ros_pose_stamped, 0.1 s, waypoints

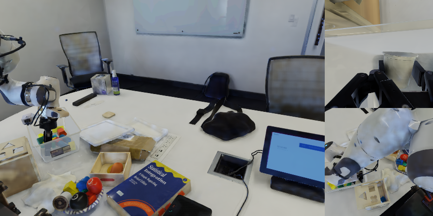R 501 327 23, -38 -7 -92, 50 83 -26, 46. Camera 38 -536 631, 79 43 -44, 46 -89 -3
pose: {position: {x: 0.5014, y: 0.3275, z: 0.0234}, orientation: {x: -0.280, y: -0.940, z: 0.089, w: 0.173}}
gripper: {position: 0.0462}

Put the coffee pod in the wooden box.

pose: {position: {x: 0.5095, y: 0.3294, z: 0.0439}, orientation: {x: -0.284, y: -0.939, z: 0.090, w: 0.174}}
gripper: {position: 0.0058}
